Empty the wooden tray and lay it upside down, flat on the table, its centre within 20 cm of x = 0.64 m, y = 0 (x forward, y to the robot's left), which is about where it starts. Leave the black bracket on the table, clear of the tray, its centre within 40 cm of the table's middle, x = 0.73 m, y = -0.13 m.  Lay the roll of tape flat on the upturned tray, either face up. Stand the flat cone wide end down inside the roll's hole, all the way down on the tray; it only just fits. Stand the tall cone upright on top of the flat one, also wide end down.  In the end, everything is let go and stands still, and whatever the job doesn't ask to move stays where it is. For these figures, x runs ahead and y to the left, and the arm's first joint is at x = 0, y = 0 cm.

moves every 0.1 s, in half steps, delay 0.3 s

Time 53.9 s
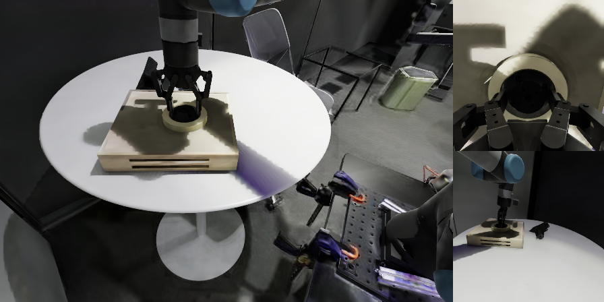C543 R484578365501599490600500507054

R502498498504500500511
R502498500502500500511
R502498500502500500511
R502498500500500500511
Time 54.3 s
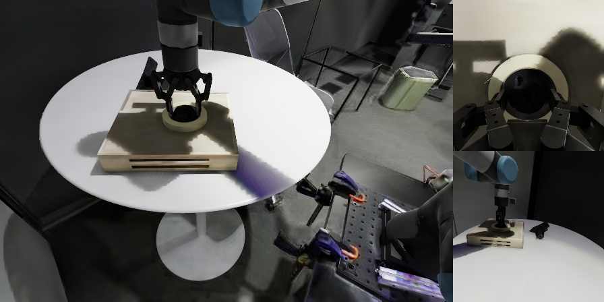C543 R484579365500600500600500507054

hold
hold
hold
R500492506502494502500
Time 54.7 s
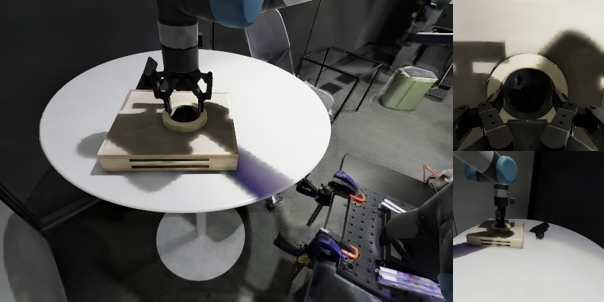C543 R484579365500600500600500507065

R500484510506490506500
R499472528512474514500
R501462546519460520500
R504462574527444531500
R506466596533430537500
R507480618537420543506
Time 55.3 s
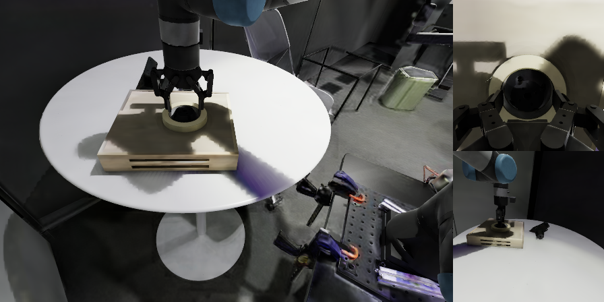C543 R484577366498600502599502512065

R509494634541414545506
R510506644541412547509
R510512650543410547509
R512516652543410549508
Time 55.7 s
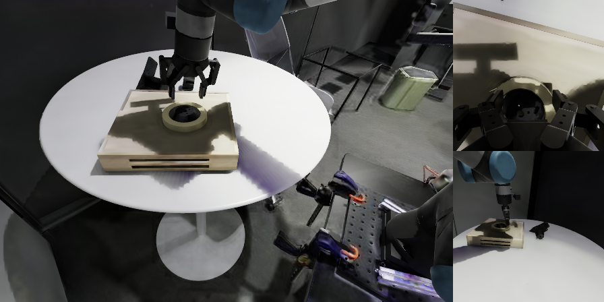C543 R484573376481598511591513539065

R512518652545410549506
R512522652545410549507
R514524652545410549506
R514524648543412547507
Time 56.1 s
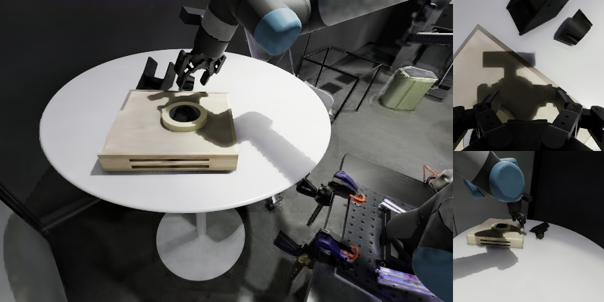C543 R485574391460590516571520568073

R514524646541414547506
R513520632537424541506
R511518618533432539505
R510516592525448529500
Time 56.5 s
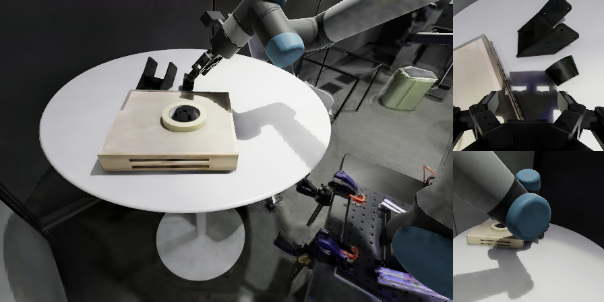C543 R486576411435575509531515594079

R508514570519462522500
R507510546512476514500
R503508530506486508500
R502506518504492504500
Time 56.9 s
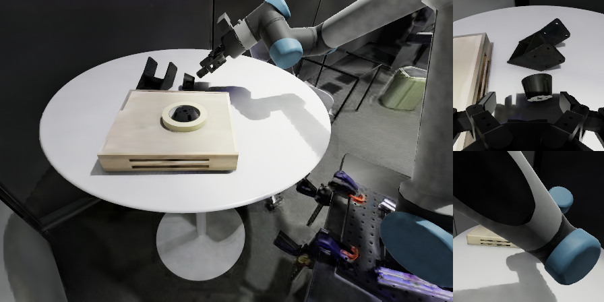C543 R487578425423564498501504600084

R502506510
R502506506
R502506506
R502506504
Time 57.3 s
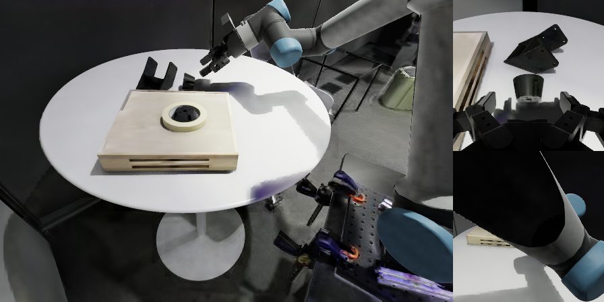C543 R488578429420560494493500600084

R500504504
hold
hold
hold
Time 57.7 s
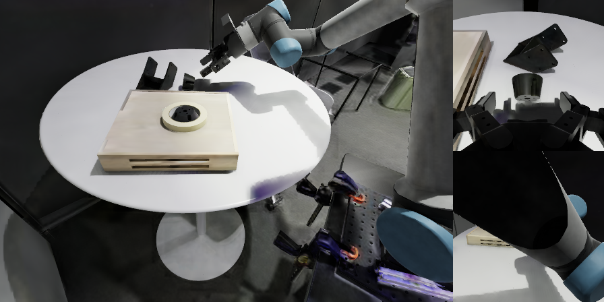C543 R488579430420560494492500600084

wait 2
R490510498
R482520496
R460546493
R440568490
R434576490
R434576490
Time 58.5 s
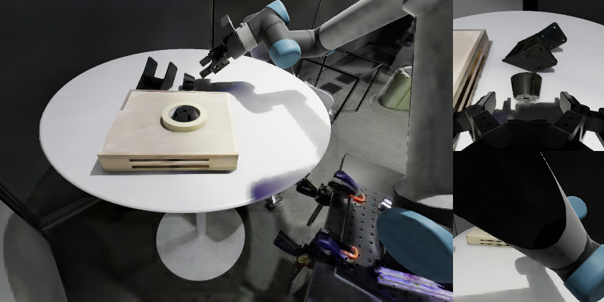C543 R487580430420560494492500600084

R448560493
R460544495
R474528495
R484516496
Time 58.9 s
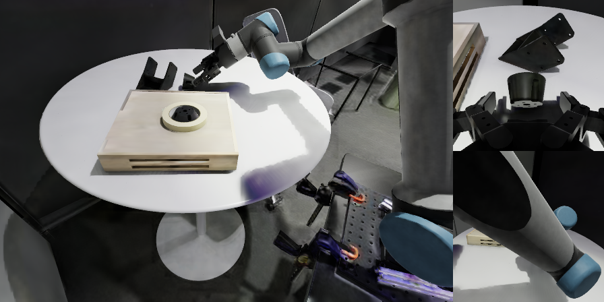C543 R480588429420560494493500600084

R492508498500500500460
R496506498500500500460
R496504498500500500460
hold
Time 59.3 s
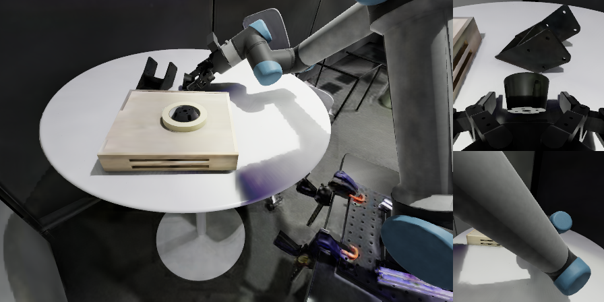C543 R477592429420560494493500600084

R498500498500500500460
R500500498500500500460
R500500498500500500460
R502500500500500500460
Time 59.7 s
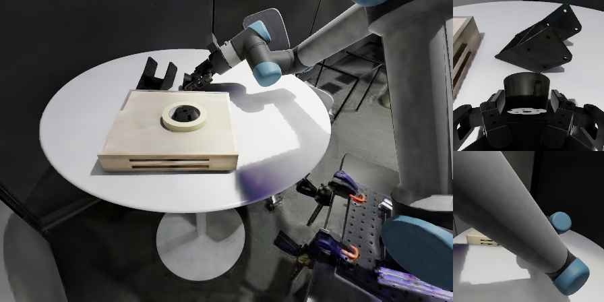C543 R476593429420560494493500600058

R502500500500500500460
R502488492500500498490
R502478484500498494490
R505444462500498486490
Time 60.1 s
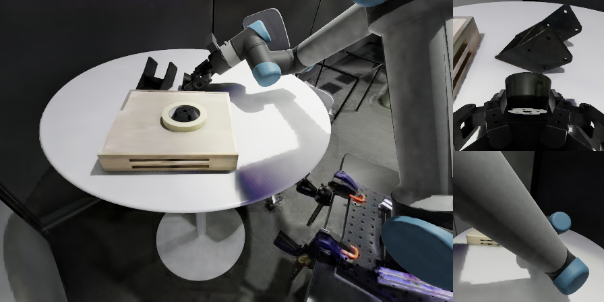C543 R476593429420560494493500600055

R507410442503498478490
R510380418505498468490
R513358398507496458490
R515362386511496446490
R517370378512494436490
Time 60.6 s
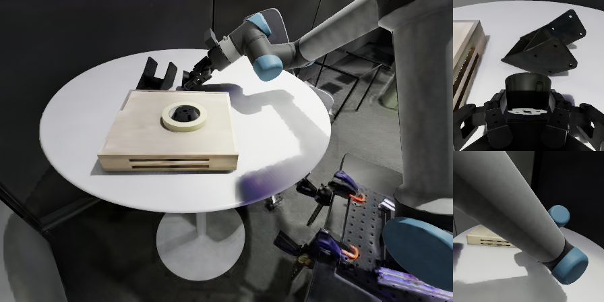C543 R476588425423564494492500600055

R519396376516494424490
R521416376516492414490
R523442377518492404490
R523460379521492396490
